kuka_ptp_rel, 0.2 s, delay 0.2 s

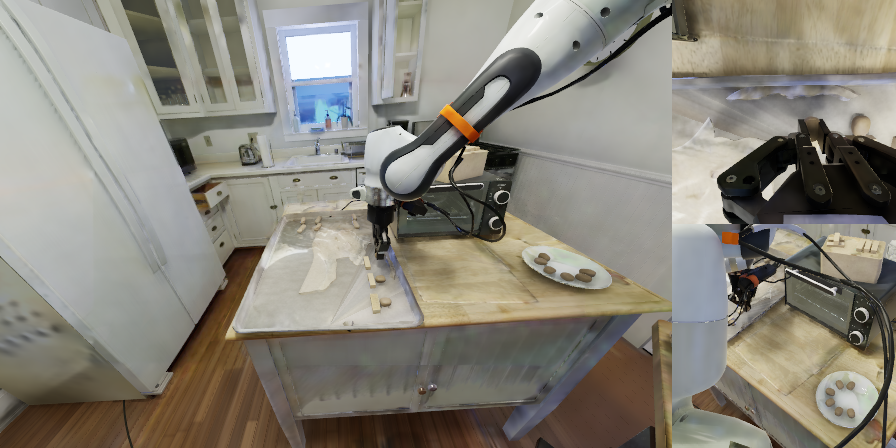R joints -11 35 18 -107 -15 138 -36, 629 80 48, -2 3 -100, -80 60 3, 15. Camera 298 483 428, 71 -53 -47, -63 -78 -7

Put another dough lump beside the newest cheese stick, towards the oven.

PTP_REL {A1 0.21, A2 0.16, A3 -0.14, A4 0.15, A5 -0.15, A6 -0.21, A7 0.27}
GRIP(0.0)
